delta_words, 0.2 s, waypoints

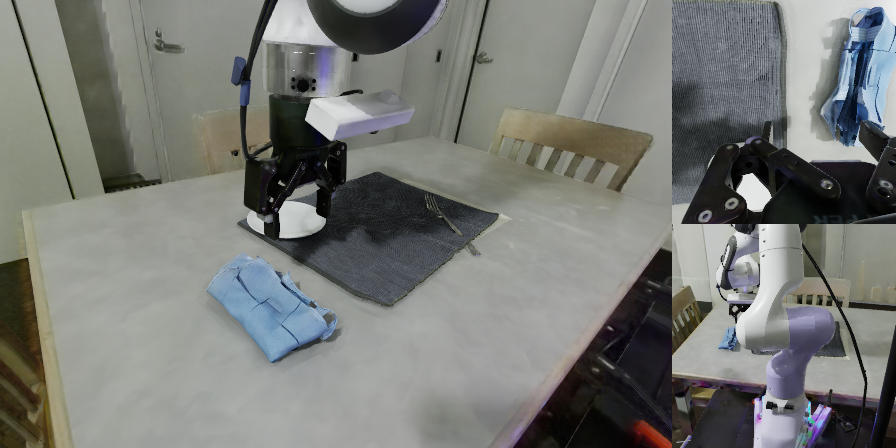R -32 228 406, 0 100 -1, -66 -1 -75, 88. Camera 314, 4 48 88, 100 -7 0

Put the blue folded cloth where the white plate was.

R left 6 up 1 near 23 cw 1 close 1
